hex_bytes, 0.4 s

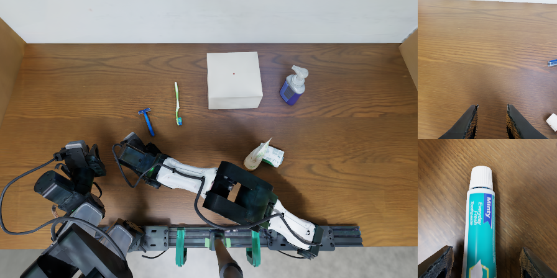R -229 775 206, -41 79 45, 72 -2 70, 51. L -365 683 202, -13 39 91, 99 0 14, 23. Camera 792, 0 95 32, 100 0 0

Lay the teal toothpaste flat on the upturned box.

7F880180180380B8046FD800800800800800800BDC
